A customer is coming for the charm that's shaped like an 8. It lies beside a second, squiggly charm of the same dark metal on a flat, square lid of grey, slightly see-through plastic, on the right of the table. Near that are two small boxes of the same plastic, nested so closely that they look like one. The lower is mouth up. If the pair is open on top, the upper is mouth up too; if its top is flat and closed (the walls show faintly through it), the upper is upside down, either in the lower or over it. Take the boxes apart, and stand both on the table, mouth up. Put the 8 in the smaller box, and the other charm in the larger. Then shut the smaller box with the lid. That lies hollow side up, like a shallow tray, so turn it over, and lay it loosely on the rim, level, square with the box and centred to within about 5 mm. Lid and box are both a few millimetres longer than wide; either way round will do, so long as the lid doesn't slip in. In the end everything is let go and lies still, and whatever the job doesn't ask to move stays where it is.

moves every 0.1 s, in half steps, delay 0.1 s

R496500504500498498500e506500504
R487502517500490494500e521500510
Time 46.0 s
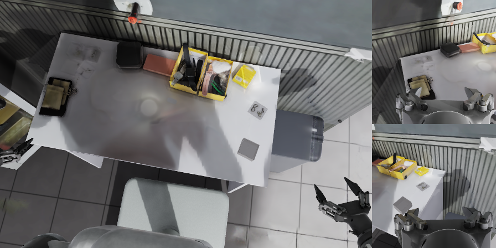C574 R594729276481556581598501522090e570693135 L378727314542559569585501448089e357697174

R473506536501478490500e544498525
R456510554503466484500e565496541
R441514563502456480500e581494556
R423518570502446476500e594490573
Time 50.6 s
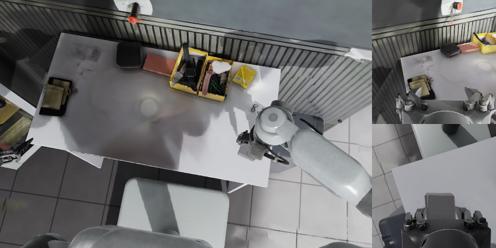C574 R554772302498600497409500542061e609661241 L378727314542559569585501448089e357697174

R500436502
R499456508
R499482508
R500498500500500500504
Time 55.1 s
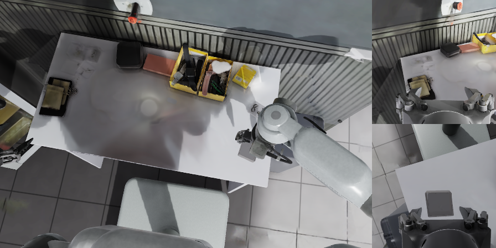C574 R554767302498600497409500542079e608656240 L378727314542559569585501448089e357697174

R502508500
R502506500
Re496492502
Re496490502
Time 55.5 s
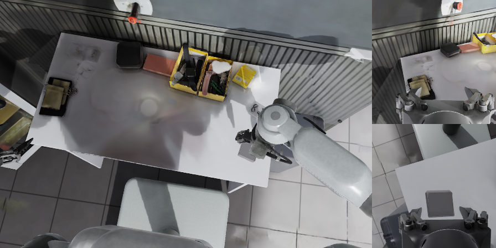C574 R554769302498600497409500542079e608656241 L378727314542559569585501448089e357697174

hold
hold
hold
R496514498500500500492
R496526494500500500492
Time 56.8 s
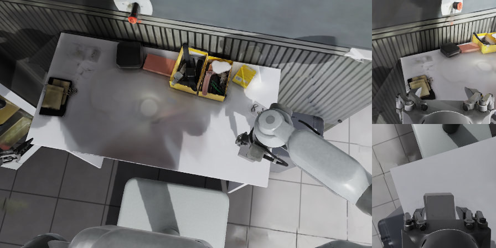C574 R554775302498600497409499542063e607657243 L378727314542559569585501448089e357697174

R500502498500500500484
R500502496500500500492
R500502496500500500492
R500494498498500500492
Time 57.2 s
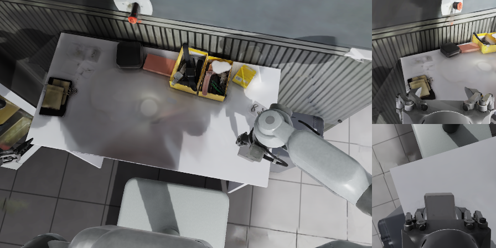C574 R554775302498600497409499542061e607657243 L378727314542559569585501448089e357697174

R500484498
R502478502
R500476504
R498472504
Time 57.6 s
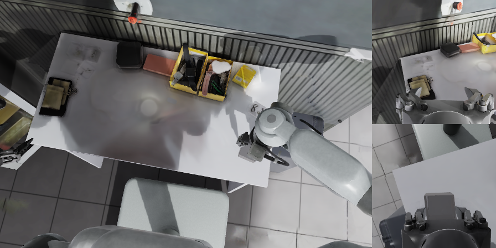C574 R554773301498600496409500542061e607656242 L378727314542559569585501448089e357697174

R498470504
R498460504
R498454504
R498468506
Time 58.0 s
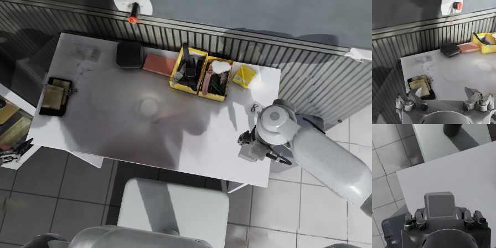C574 R554767301498600496409500542061e607655240 L378727314542559569585501448089e357697174

R498486506e498486496
R500496500e498490498
hold
hold
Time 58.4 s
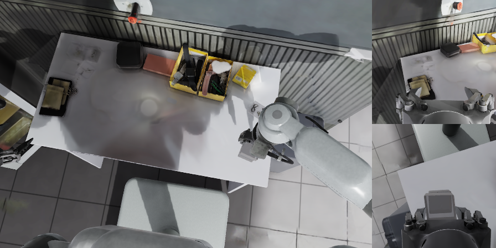C574 R554764301498600496410500543061e607653239 L378727314542559569585501448089e357697174

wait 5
R498500498e500500498
R491500491498504504490e502500496
R484502481493510509490e503500492
R480502470489514513490e503502490
R475502464487520515490e505502486
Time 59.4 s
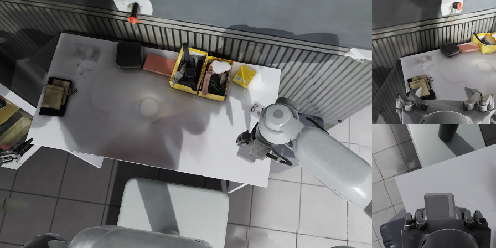C574 R551764298493600493411497546061e607653239 L378727314542559569585501448089e357697174

R467500458483524519490e507502481
R458494453482526523490e506502479
R454490453480530524490e508502477
R446482454476532526490e508504475
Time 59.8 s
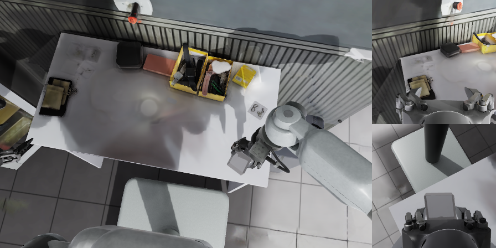C574 R541763288476596483422491561061e609653235 L378727314542559569585501448089e357697174

R440474455474534530490e508504473
R439466463474538532490e510504469
R436456471472542532490e510506469
R434448477471542534490e510508471
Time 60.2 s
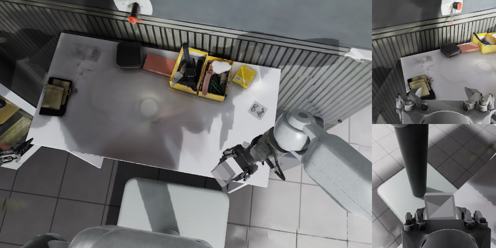C574 R526756279449583475443489581061e610654231 L378727314542559569585501448089e357697174

R435440487469540537490e510510471
R440432497469542537490e508510471
R447426510467542537490e508510469
R455422518467540537490e508512471
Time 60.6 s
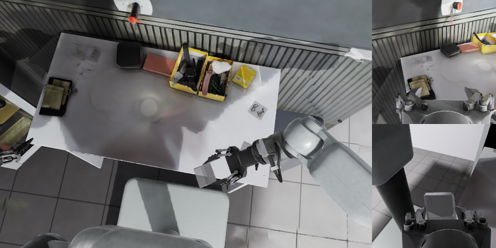C574 R510740276422559478472499596061e612655225 L378727314542559569585501448089e357697174

R464420529467540537490e508512471
R473418536467540537490e508514471
R483420541469538537490e506514471
R492420547469534537490e506514475
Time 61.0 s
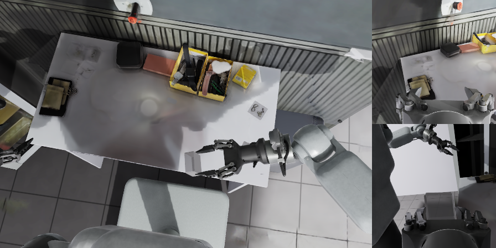C574 R501721283405530492498520598061e613657220 L378727314542559569585501448089e357697174

R502426548469532537490e504514478
R510432551471530534490e504514478
R518440549472526532490e504514480
R522444548476524530490e505514482
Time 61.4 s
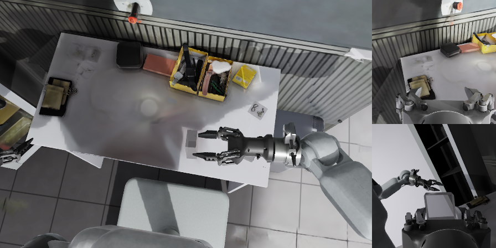C574 R501701296401501513512545589061e614660215 L378727314542559569585501448089e357697174

R526454544478522528490e503512482
R527462538480518524490e503510484
R525470532483514519490e503510486
R522476526487512517490e501508490
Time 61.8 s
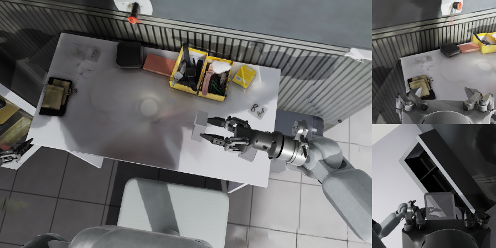C574 R506692304404487525514558580061e614662213 L378727314542559569585501448089e357697174

R518486519489510513490e501506492
R511494511494506506490e502504494
R504498504e500504498
hold
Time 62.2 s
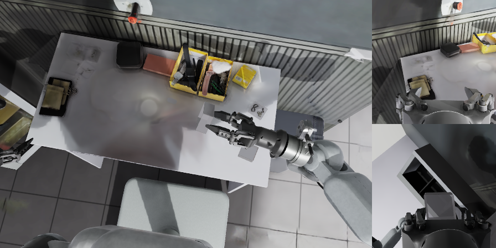C574 R509689307407482532513563576061e615663211 L378727314542559569585501448089e357697174

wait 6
L502498506502502502500e496498504
L514492519504508504500e485496517
L527484536511516507500e469490537
L542474553517524511500e458484553
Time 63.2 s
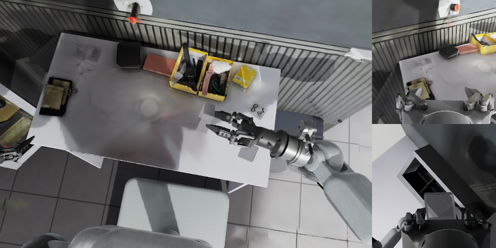C574 R509689307407482532514564576061e615663211 L381724318545557569582506443089e354695179

L559470566519530513500e449478572
L580464574523538512500e443474593
L600458574527544512500e444470607
L620456571529546510500e449466620
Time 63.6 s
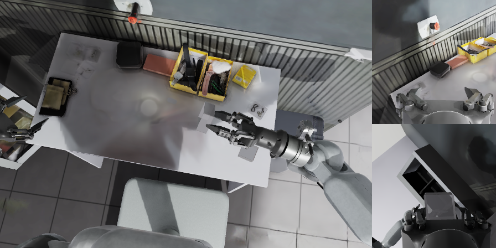C574 R509689307407482532514564576061e615663211 L396716331556550566565522428089e345691194

L643454563531550510500e458464634
L662454549533556507500e469462645
L675454530532558503500e482460652
L679458510530558500500e498460653
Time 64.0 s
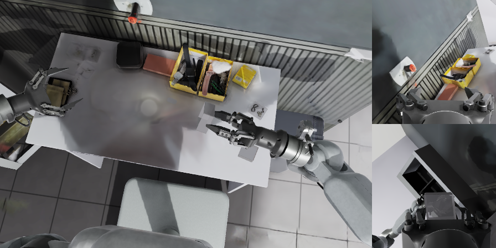C574 R509689307407482532514564576061e615663211 L429705342577539551532545416089e337684222

L684460488528560496500e512462654
L682462468528560494500e528466650
L670468448525558492500e539468639
L655474434519554490500e548470627
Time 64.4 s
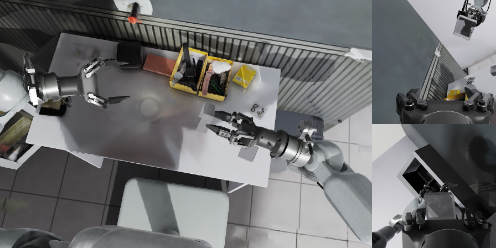C574 R509689307407482532514564576061e615663211 L468695337594528519497562422089e340676253

L637476427515550489500e555474614
L616482423513546489500e556478598
L595490426509538491500e554484580
L571494438508532493500e547488563
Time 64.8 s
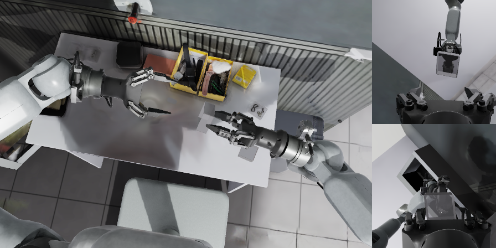C574 R509689307407482532514564576061e615663211 L498689318597519483475573436089e352671277

L550496452506524494500e536492545
L528498476502512496500e522496524
L509502491e507498509
hold
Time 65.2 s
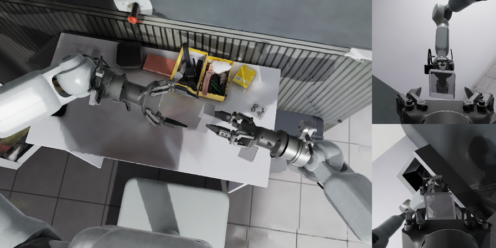C574 R509689307407482532514564576061e615663211 L505689311595516473470575441089e358669285

hold
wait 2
L512502497502500500500e507500508
L535502489508502497500e518502519
L541502485508502497500e520502523
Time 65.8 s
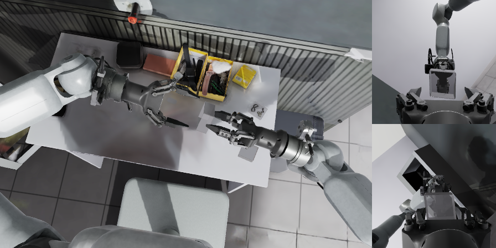C574 R509689307407482532514564576061e615663211 L508689311595516474471577443089e359669286

L521500488e511502511
L504500496
hold
hold
